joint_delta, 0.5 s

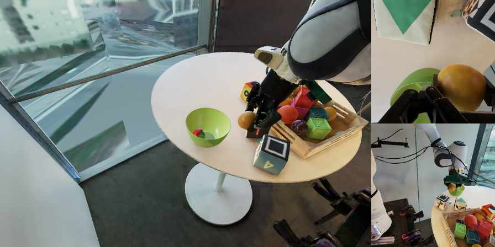R joints -4 7 8 -139 27 154 -76, 531 63 129, 16 23 -96, -86 52 -2, 56. Camera 321 435 509, 58 -39 -71, -56 -83 1

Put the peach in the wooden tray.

R501482496486483483526460
